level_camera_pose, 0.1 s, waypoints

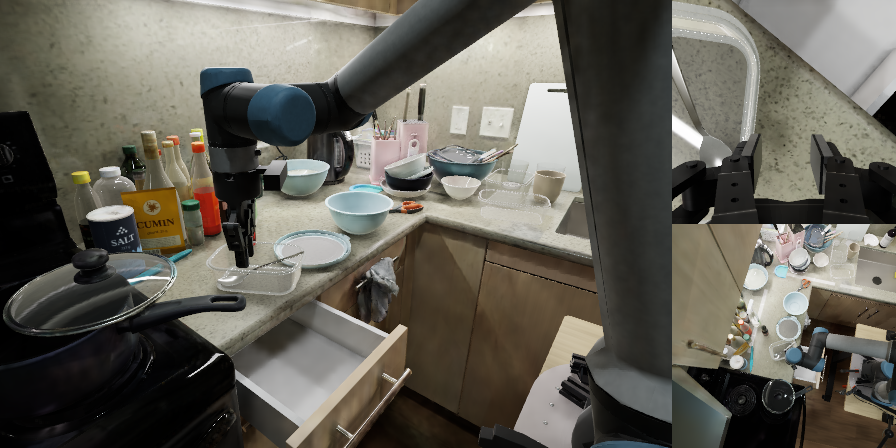R -163 304 581, -1 100 1, 0 1 -100, 32. Camera 420, 0 39 92, 100 0 0
R459576395499600501500501400032

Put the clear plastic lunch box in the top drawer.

R454577400500600500486500401032
